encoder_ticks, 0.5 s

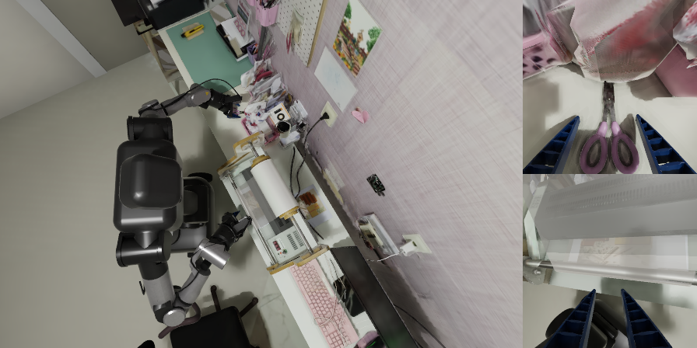R joints -6 -55 14 -145 124 -70 116, 285 -96 203, 34 55 -76, 54 -78 -33, 33. L joints 16 34 27 -81 -105 -47 -39, 286 536 18, 66 -1 -75, -1 -100 0, 71. Camera 379 -209 1426, 1 24 -97, 100 -6 0
1976,1428,2205,400,3456,1250,3369,33,2233,2439,2350,1126,848,1519,1601,71

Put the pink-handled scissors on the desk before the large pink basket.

1976,1428,2205,400,3456,1250,3369,32,2230,2432,2351,1134,856,1528,1618,31
